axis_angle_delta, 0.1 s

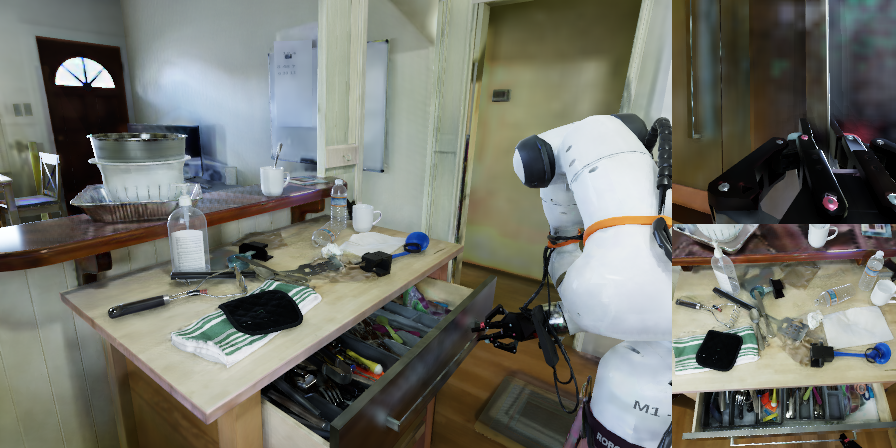R 357 -355 -130, 83 40 -39, 42 0 91, 21. Camera 14 622 459, 64 -72 -28, -74 -67 1

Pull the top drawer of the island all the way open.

position: -6.6 -0.6 -0.2; rotation: -0.62 0.79 -0.05 2.6; gripper: 0.0
